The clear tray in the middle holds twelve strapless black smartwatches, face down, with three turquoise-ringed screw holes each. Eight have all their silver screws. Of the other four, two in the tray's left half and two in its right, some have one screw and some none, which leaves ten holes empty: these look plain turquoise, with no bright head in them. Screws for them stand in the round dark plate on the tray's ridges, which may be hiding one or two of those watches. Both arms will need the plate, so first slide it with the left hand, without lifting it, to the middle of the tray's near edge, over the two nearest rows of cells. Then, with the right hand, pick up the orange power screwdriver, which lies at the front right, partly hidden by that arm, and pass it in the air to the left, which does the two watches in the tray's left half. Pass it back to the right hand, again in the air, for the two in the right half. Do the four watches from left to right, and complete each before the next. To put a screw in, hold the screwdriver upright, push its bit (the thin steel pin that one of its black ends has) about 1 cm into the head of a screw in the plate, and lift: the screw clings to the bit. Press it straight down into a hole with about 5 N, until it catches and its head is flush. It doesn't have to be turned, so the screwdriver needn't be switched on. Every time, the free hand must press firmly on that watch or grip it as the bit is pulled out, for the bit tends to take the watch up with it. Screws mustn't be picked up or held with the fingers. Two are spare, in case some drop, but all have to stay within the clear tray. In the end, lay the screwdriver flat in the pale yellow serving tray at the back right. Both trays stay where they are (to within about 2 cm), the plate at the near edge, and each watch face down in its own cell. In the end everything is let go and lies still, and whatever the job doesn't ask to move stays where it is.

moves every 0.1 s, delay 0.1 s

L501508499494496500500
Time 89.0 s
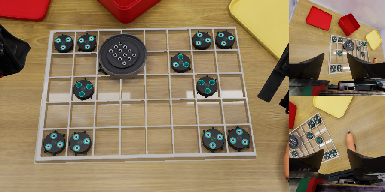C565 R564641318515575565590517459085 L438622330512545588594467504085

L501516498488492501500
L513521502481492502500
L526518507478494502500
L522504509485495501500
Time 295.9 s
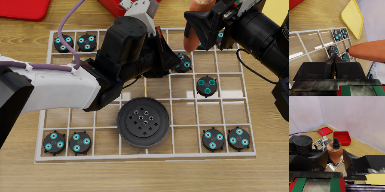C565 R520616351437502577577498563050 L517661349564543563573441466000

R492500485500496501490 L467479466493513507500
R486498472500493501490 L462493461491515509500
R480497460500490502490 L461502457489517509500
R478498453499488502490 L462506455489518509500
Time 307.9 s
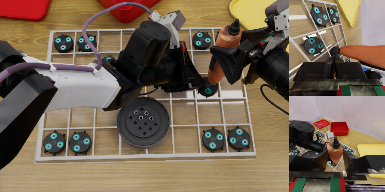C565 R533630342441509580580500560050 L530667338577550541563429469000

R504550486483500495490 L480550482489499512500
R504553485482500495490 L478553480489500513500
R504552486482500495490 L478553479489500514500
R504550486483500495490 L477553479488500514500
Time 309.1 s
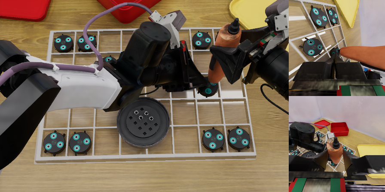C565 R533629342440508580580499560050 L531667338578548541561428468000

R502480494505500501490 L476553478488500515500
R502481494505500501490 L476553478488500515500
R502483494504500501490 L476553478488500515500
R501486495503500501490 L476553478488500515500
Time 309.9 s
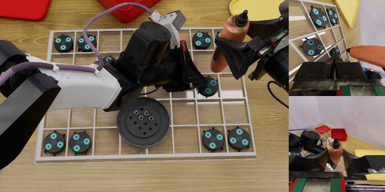C565 R533620340440499580580495560050 L531667338578548541561428468000

R501490495 L476553478488499515500
R501491496502500501490 L476553478488500515500
R501494497 L476553478488500515500
R501498498 L476553478488500515500
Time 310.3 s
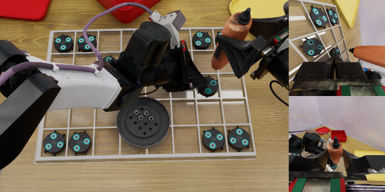C565 R533617339440496580580494560050 L531667338578548541561428468000

R501499498 L476553478488500515500
R501499498 L476553478488500515500
R501499498 L476553478488500515500
R501499498 L476553478488499515500
L476553478488500515500
L476553478488500515500
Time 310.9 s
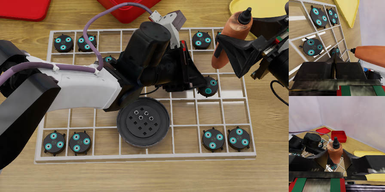C565 R533616339440495580580494560050 L531667338578548541561428468000

R500503500 L476553478488500515500
R500504500 L476553478488500515500
R500504500 L476553478488500515500
R500503500 L476552478488500515500
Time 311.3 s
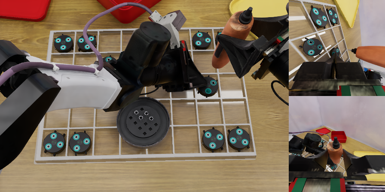C565 R534616339440495580580494560050 L531667338578548541561428468000

R500502500 L476553478488500515500
L476553478488500515500
L476553478488500515500
L476553478488499515500
L482539483491500512500
L487526488494500508500
L488522490495500507500
L492510494497500505500
L496498498500500502500
L496495498
L496492497
L494487495
L493481493500502502500
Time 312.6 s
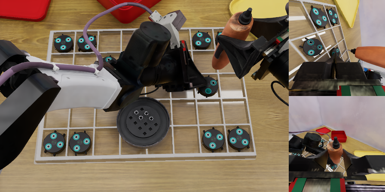C565 R534616338440496580580494560050 L531667338578548541561428468000

L484473486499505504500
L478465480499509505500
R500501500 L468462477501512506500
L460466473501516507500
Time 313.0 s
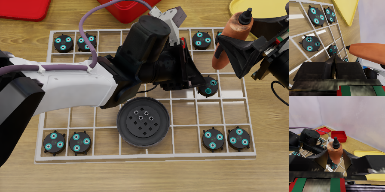C565 R534616338440496580580494560050 L529658335579549537561429466000

R500502500 L453477474501516508500
R498503498498499500490 L447492473500517510500
R496504497 L445500469499519510500
R495505496497498500490 L445503466499521510500
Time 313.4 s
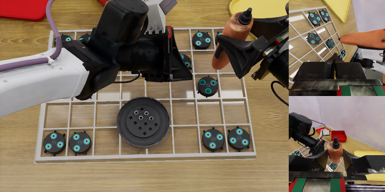C565 R534616338440496580580494560050 L519650332580551531560432457000

R486502488497495500490 L444503466500522509500
R475499480497491501490 L444502467502523508500
R469495475497489501490 L448502468502522507500
R466491472499487502490 L450506469502520506500
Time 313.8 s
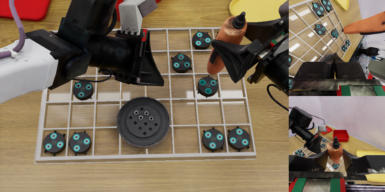C565 R529617336436498577577495564050 L505649328580557520557438446000

R466489473499488502490 L452508471501517505500
R465488473499488502490 L453510472501515504500
R462487473499489502490 L456512474499512503500
R463485476500491502490 L460512476498509502500
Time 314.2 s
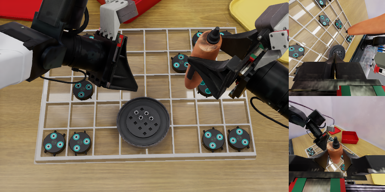C565 R518616327426498567567497574050 L493651326579560513553444437000

R471483484501495502490 L469511477497507501500
R476488489501498502490 L479507479497506500500
R481494494500500501490 L487502481497505499500
R482499495499501500490 L492499482497504499500
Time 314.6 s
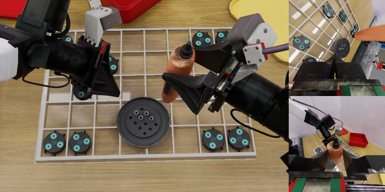C565 R507614319419498559559498581050 L485654325578562509552445434000

R483500496499500500490 L493498483497503499500
R487497499 L493498484497503499500
R490495501500501500490 L493498485497503498500
R491493501 L494498487497502498500
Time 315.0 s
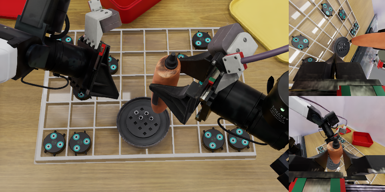C565 R503617317418501558558499582050 L484654323578562508551445434000

R491492500 L495500491
R490494499501500501490 L498501494
R490495499 L500501497
R491495501500500500490
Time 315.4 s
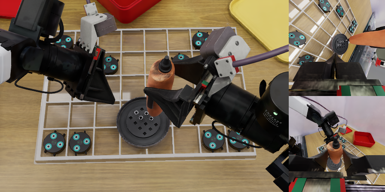C565 R500618315418501557557500582050 L483654320579561505549443434000

R493492502
R495490503
R497490503
R497492503
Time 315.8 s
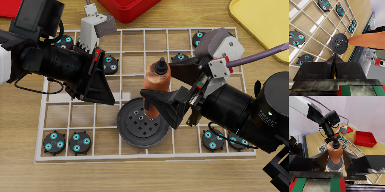C565 R499618315417502556556500583050 L483654320579561505549442434000

R497493503
R497493503
R497493503
R498496502
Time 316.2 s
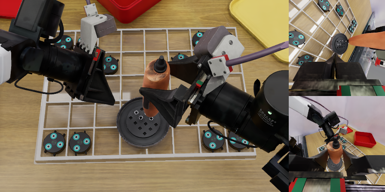C565 R499617315418501557557500582050 L483654320579561505549442434000

hold
hold
hold
hold
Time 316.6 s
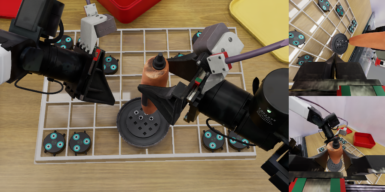C565 R498616316418501557557499582050 L483654320579561505549442434000

hold
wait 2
R500502500
R499506500498500499490
R498510501
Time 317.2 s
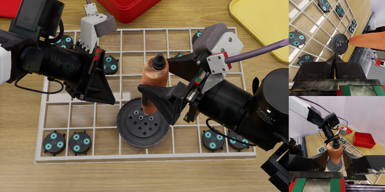C565 R498616316418501557557499582050 L483654320579561505549443434000

R498514502497500498490
R498516503496500497490
R498515502497500498490
R499514502497500498490
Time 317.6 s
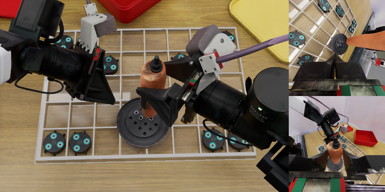C565 R497621317418506557557501582050 L483654320579561505549443434000

R499515502496500497490
R499516501496500497490
R501521499495500496490
R503527497493500494490
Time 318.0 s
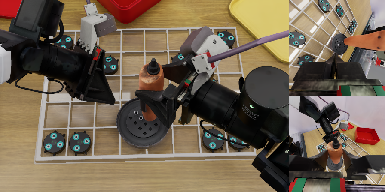C565 R497623317418508557557501582050 L483654320579561505549443434000

R505534496492500493490
R507541494490500491490
R506539494491500491490
R507537494491500492490
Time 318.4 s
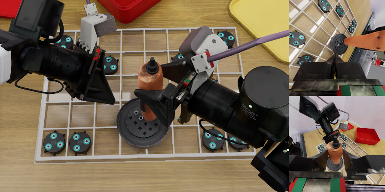C565 R497623318418508557557501582050 L483654320579561505549443434000

R505526495494500494490
R504515497496500497490
R503506497498500498490
R503498498500500500490
R504493497501500501490
R505488496502500502490
R506482495504500504490 L502498503500499500500
R507475495505501505490 L503497506501498499500
R509472496507502506490 L513490515504497496500
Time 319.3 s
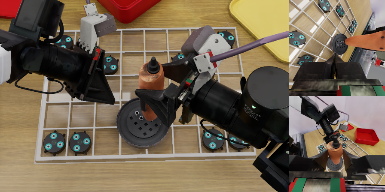C565 R497621317418505557557501582050 L483654321579561506550442435000

R512470497507503506490 L523483524507497493500
R512472498507504506490 L528479529509498492500
R521479505507507505490 L537479533510499490500
R529487512507511504490 L543482537511500489500
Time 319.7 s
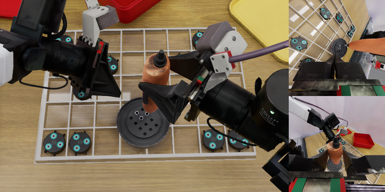C565 R499613316419498559559499581050 L487651324581557511549443434000

R537493517507514503490 L546487538511500489500
R533498515505512502490 L536492529508500491500
R536502516505513501490 L537495529508500491500
R538503517505513501490 L539498530509500490500
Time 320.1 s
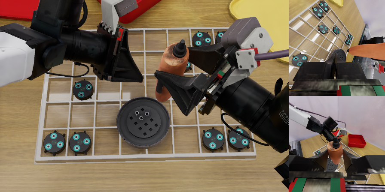C565 R506610319425494566566499575050 L497649331586549514544443430000

R541505518506513501490 L543502532509500490500
R540509519504512500490 L542513528507501492500
R535511518503509499490 L539519526505501494500
R528511514503506499490 L534518523504501495500
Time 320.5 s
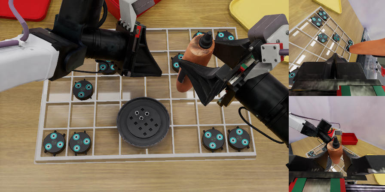C565 R517613326434494575575498566050 L507653336589543515539443428000

R524514513501503498490 L526512519504501496500
R518517511500501498490 L518505514504500497500
R515519510498500497490 L514498513504500497500
R512518508498499497490 L512497512504500498500
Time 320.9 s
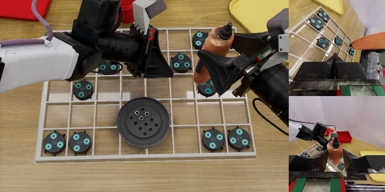C565 R525616331439495579580498561050 L513658339590541514538442428000

R509514504 L512499510503500498500
R508512503500499499490 L510501508503501499500
R507510502500499499490 L509502507
R507508502 L509502507
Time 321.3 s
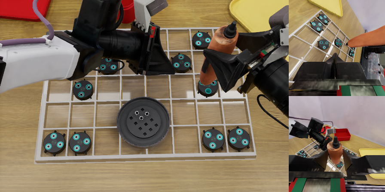C565 R528619334440499580580499560050 L514658340590540515538442427000

R508509502500500499490 L509501507
R508509503 L508501506
R507508502500500499490 L504500503
R506507501 L501499502
